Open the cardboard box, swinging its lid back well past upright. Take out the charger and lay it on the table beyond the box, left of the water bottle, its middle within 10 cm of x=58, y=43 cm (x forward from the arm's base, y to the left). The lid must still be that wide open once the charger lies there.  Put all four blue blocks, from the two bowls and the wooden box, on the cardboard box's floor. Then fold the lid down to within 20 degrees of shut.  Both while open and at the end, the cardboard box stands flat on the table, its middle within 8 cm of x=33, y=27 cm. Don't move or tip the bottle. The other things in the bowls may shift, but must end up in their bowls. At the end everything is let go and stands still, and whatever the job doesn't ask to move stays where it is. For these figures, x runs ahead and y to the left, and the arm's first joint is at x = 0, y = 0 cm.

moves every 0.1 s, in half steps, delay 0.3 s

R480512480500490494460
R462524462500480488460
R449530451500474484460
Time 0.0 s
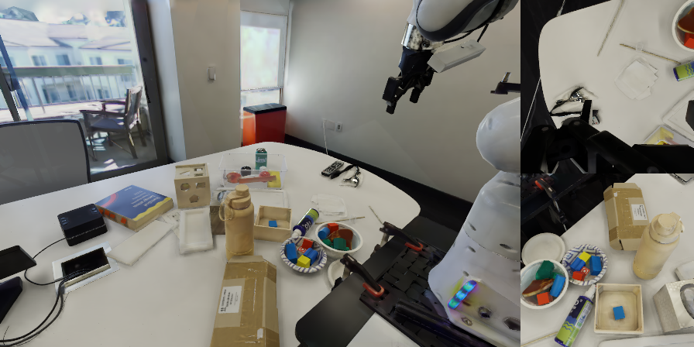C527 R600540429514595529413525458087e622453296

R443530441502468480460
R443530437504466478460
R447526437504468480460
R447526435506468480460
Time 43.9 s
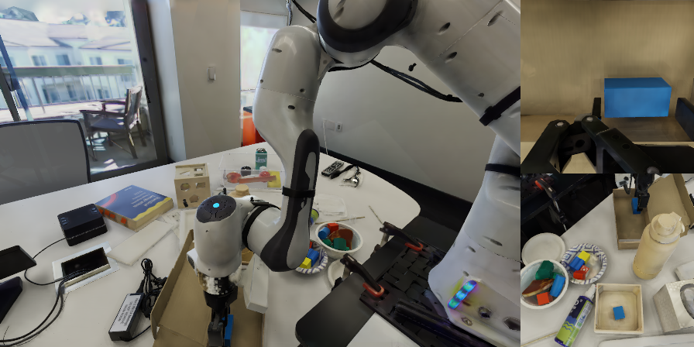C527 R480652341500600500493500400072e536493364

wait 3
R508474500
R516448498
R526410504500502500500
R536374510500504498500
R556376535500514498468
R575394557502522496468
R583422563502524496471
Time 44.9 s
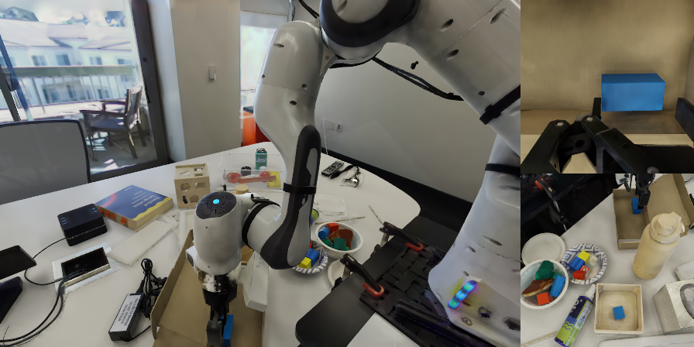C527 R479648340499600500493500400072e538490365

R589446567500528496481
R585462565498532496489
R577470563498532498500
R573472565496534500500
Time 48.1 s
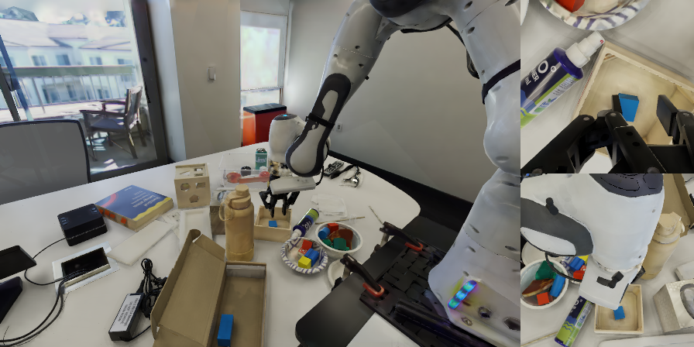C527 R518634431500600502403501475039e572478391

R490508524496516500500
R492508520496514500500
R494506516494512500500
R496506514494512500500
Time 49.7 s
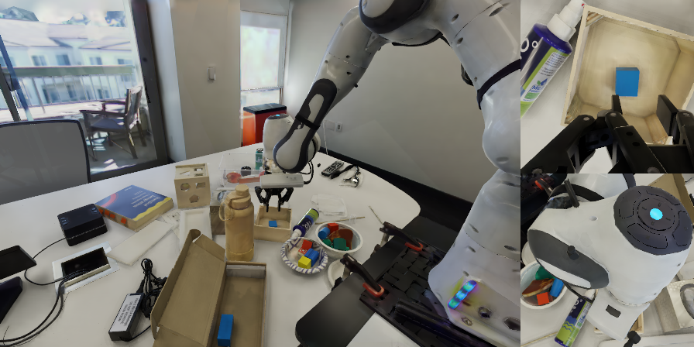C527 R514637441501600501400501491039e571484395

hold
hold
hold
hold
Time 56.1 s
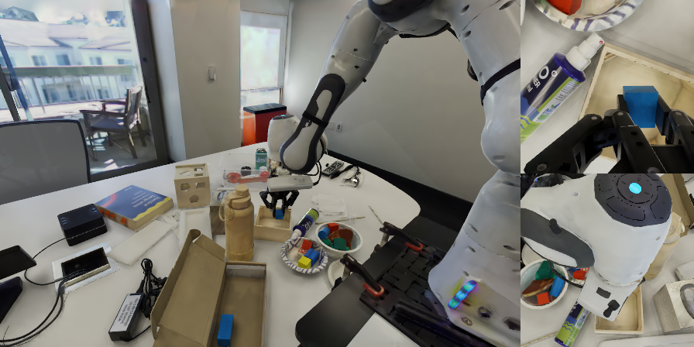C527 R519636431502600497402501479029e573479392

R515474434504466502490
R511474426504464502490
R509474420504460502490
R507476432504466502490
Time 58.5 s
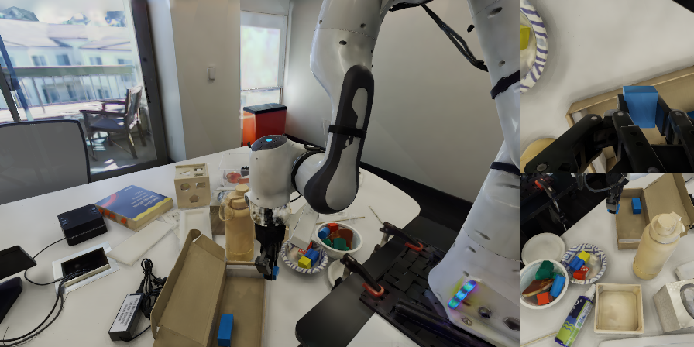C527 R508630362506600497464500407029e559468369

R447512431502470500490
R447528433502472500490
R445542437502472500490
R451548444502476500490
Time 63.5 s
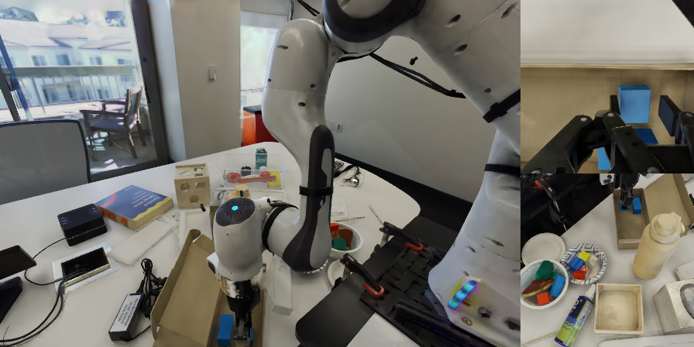C527 R494650338506600499493499400043e539487362

R589442593504460496500
R579466583502462496500
R571478575502460498500
R563484575500458500500
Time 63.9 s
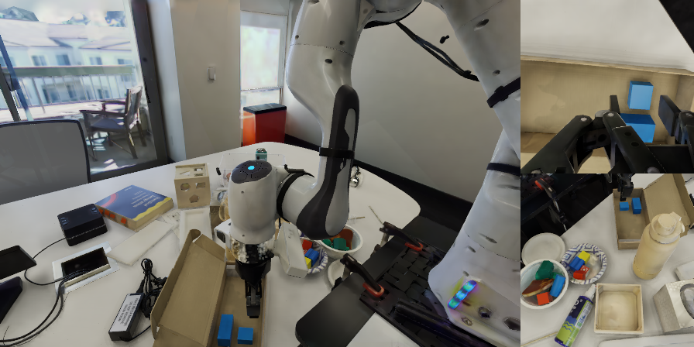C527 R500635346504600499504499400043e550474366

R555486573500458502500
R555486575500458504500
R555488579500458504500
R555488575500460504500
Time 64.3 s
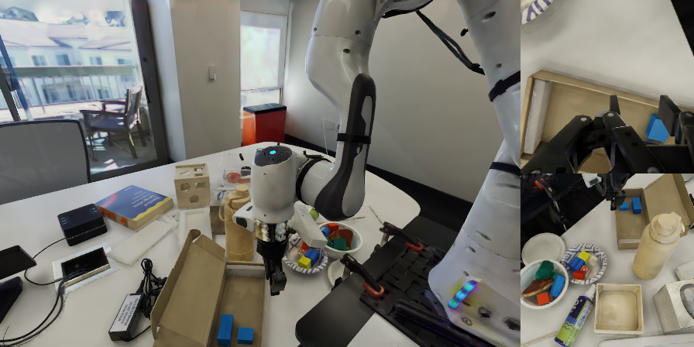C527 R510633357505600500522499403043e558470371

R555492577498460504500
R555494577498458504500
R555498575498458504500
R555502575500460504500
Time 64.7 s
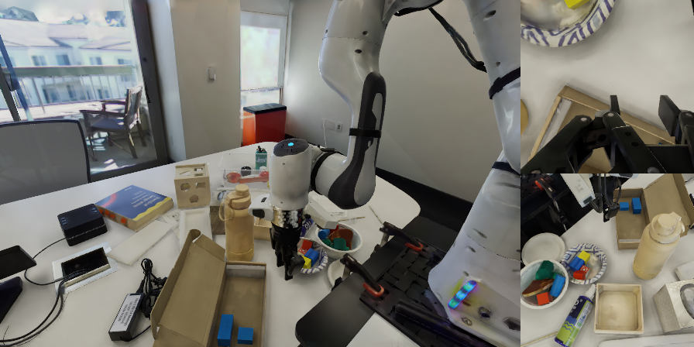C527 R519633368504600501540499408043e563469376

R555506573500460504500
R549510568500462504500
R535510550498470502500
R526512542498474502500
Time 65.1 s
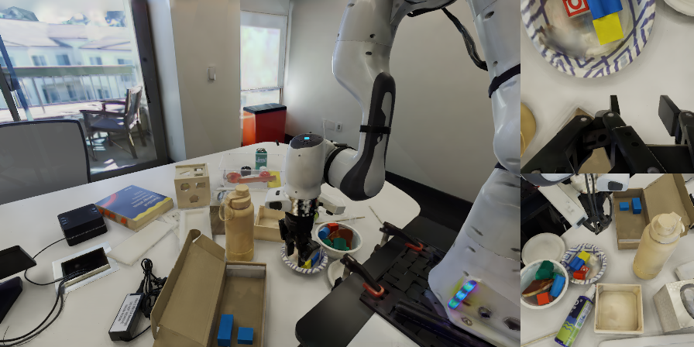C527 R528634379502600501557499418043e569469380

R518514536498476502500
R516516534498478504500
R512516534498480504500
R508516532498484504500
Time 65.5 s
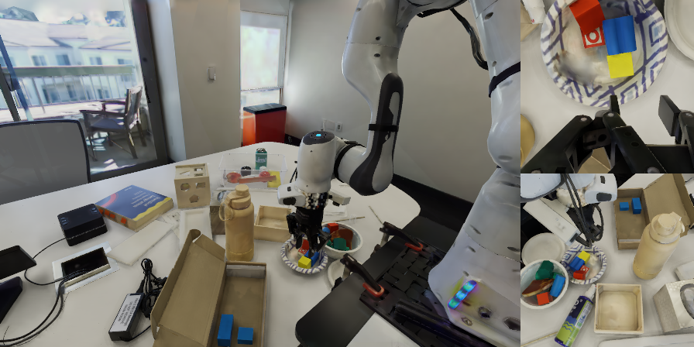C527 R535635387502600501567500426043e573469384

R506516530498486504500
R502514528498486504500
R502514526498488502500
R502514526498488502500
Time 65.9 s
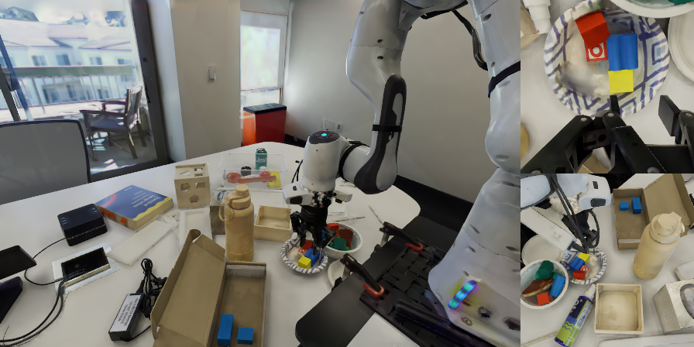C527 R538635390501600501572500431043e575470385

R502514524498488502500
R498512520498492502500
R494510516498494502500
R492510512498496502500
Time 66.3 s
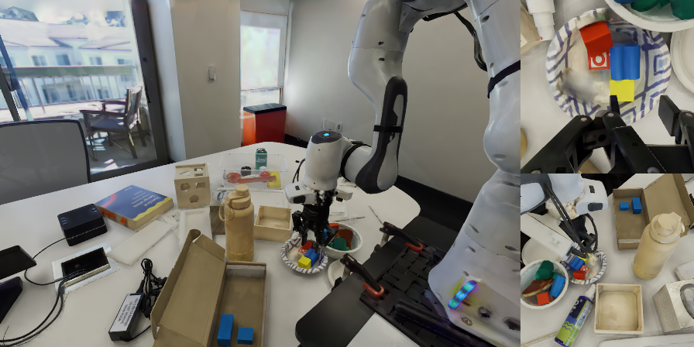C527 R540636393501600501575500434043e576471387

R490508510
R490508510
R490508510
R490508508
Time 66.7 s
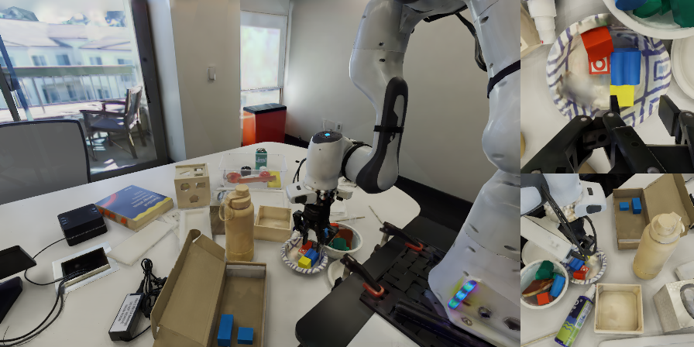C527 R541637394501600501577500436043e577471387

R492508504
R494504500
R496502498
hold
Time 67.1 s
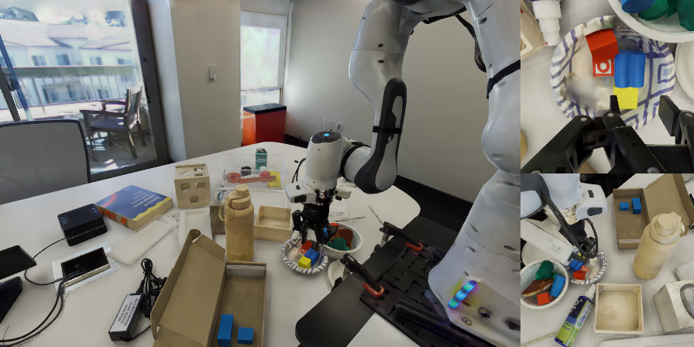C527 R540637395501600501577500437043e577472388

hold
hold
hold
hold
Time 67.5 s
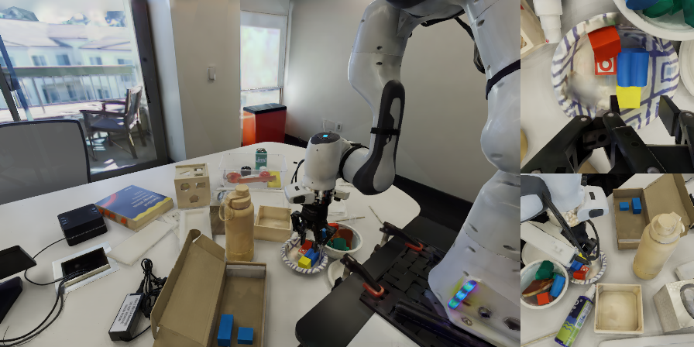C527 R539638395500600500577500437043e577473389

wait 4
R496526504500496500500
R492556508500494500500
R492560510500492500500
R494572504
R496576500
R500568496
R502558496
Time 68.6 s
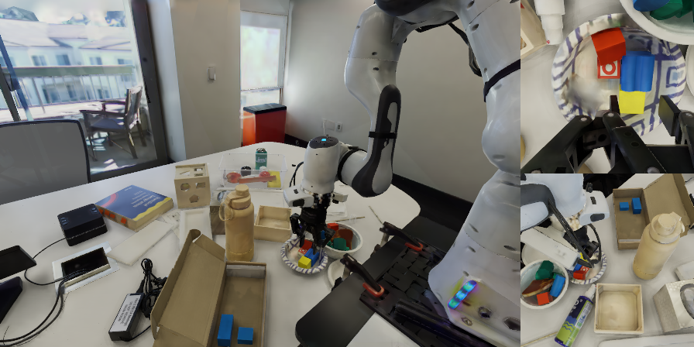C527 R539642396500600500579500439043e575477391

R500546498
R500534500
R502524506
R506516508
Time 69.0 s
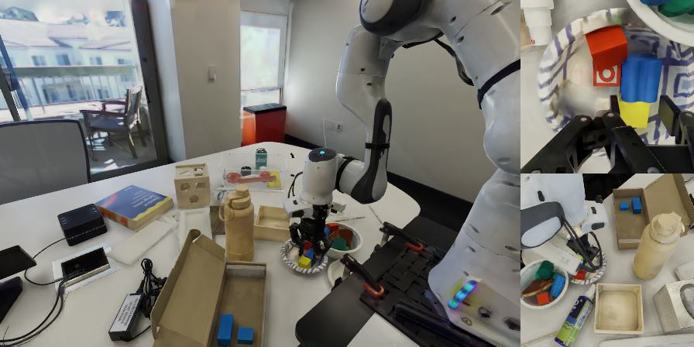C527 R539650395500600499580499439043e572484395

R506512508
R506510506
R504508504
R504508504
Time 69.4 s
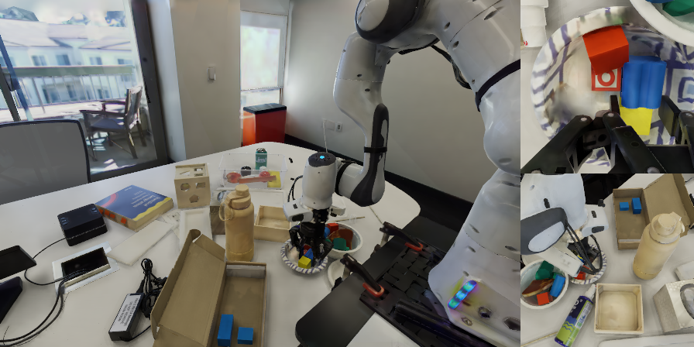C527 R540652395500600499580499439043e571487396

R504508504
R504508504
R502508502500500502460
R500506500500500502460
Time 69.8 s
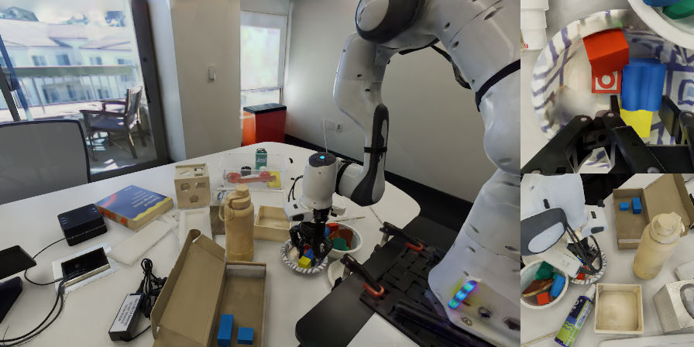C527 R540652395500600500580499439043e571487397

R500504500500500500460
R500504500500500500463
R500502500500500500463
R500502500500500498463
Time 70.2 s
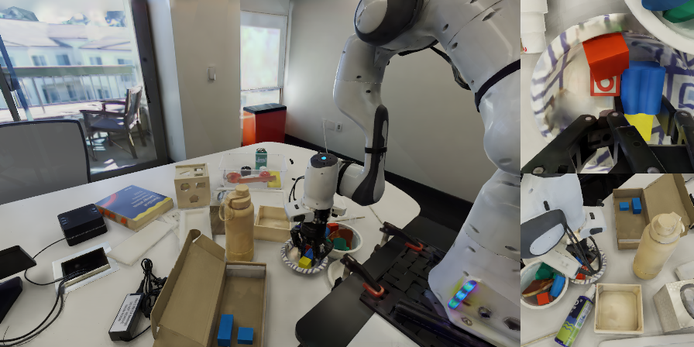C527 R540653395500600500580500440037e571488397

hold
hold
hold
hold
R506490496
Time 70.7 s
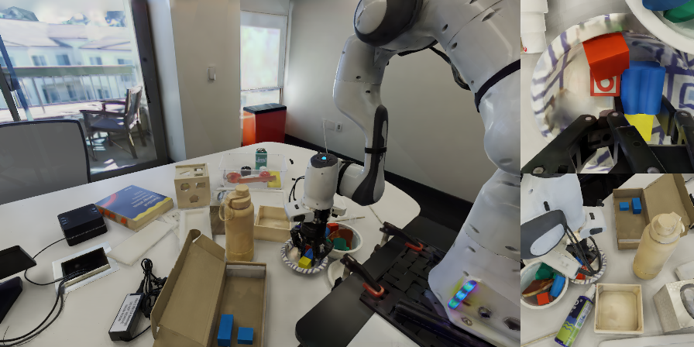C527 R540653395499600500580500440037e571488397

R510476492
R516448486
R522420480
R522390482
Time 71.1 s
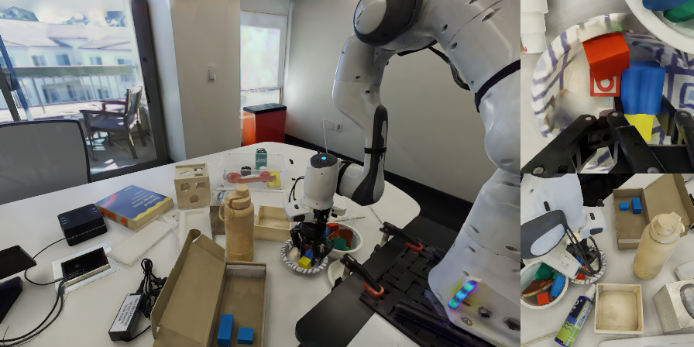C527 R540653395499600500579500439037e571487396

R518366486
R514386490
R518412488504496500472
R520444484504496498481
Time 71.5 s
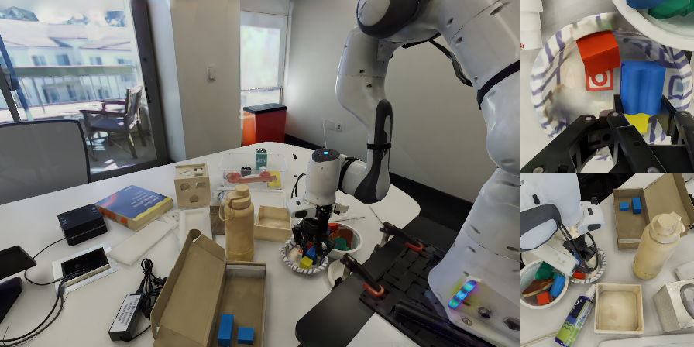C527 R541648394500600498579499438032e571483394

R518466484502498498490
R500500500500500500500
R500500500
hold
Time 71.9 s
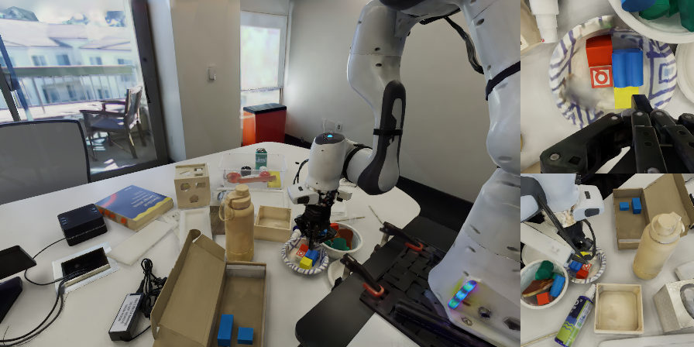C527 R541638394499600499579500439001e574473388

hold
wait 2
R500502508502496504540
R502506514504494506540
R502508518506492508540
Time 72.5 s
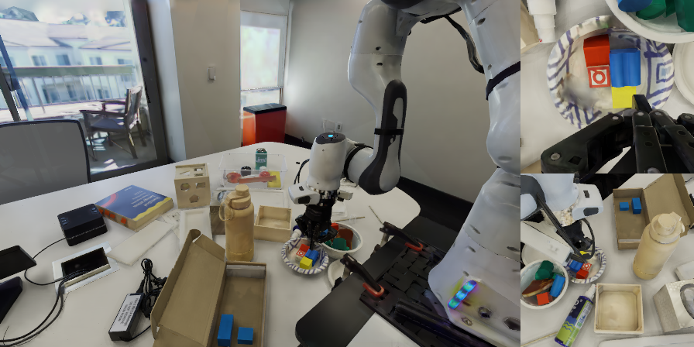C527 R542638394499600499579500439000e574473387

R502512520506492508534
R498514522506494508526
R498514522506494508517
R498514522506496506509
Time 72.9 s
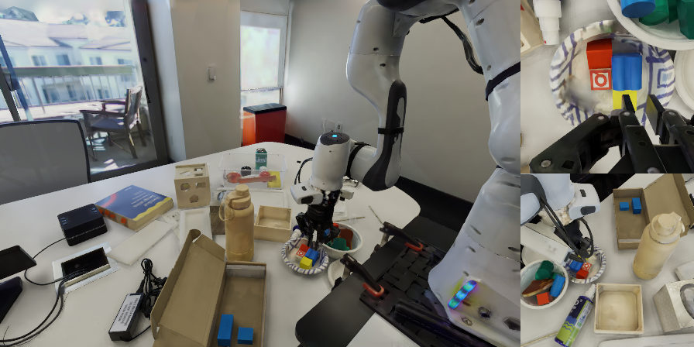C527 R542638395497600502581503442024e574473388

R498510520504498504500
R496508514
R494504510
R492504506
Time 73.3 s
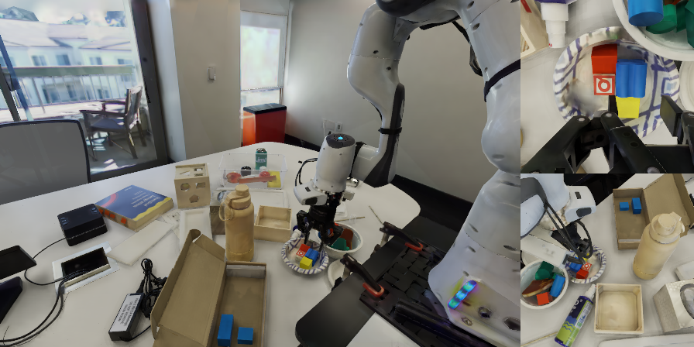C527 R543639397494600503583507445046e577475391

R494502506
R496502508
R498502508
R500502506
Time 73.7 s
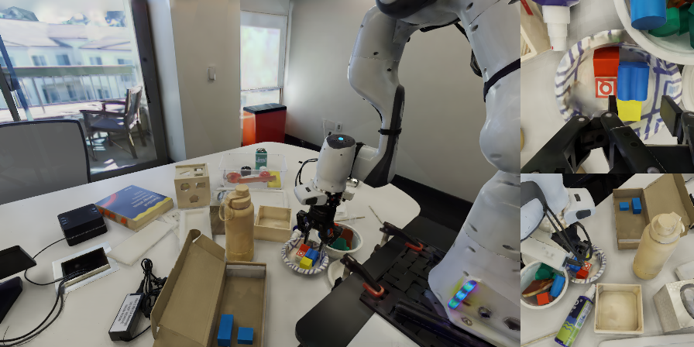C527 R543639398493600503583508445046e578476392

hold
hold
hold
hold
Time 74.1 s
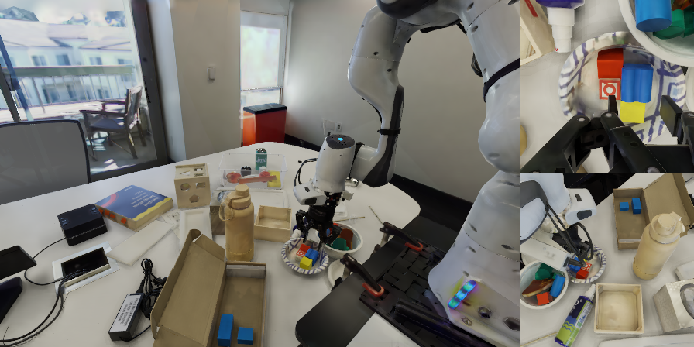C527 R542640399493600504583509445046e578476393

hold
R496516502
R494532504
R494548504
R494562502
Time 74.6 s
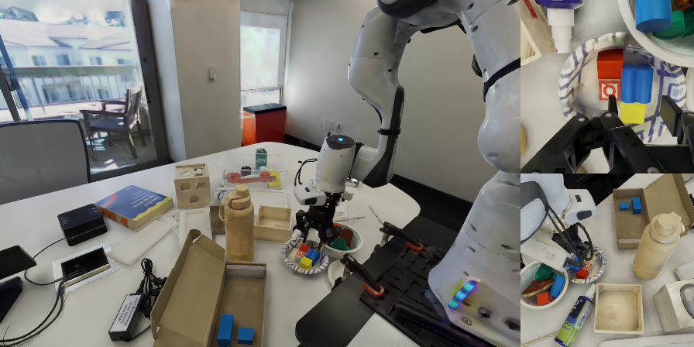C527 R542640399493600505583509445046e579477393

R498558498
R502550494
R502536494
R502526494
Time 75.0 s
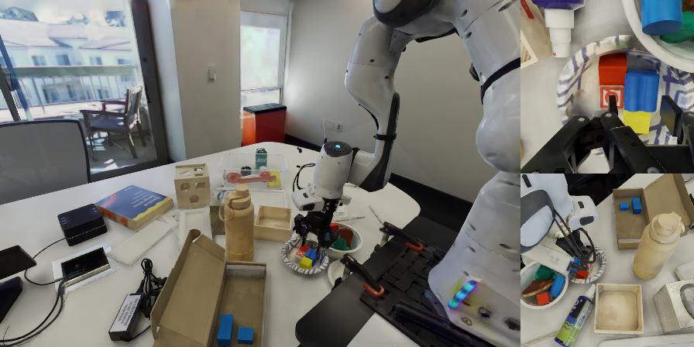C527 R542645399493600506583509445046e579481396

R500514496
R500508496
R500502496
hold
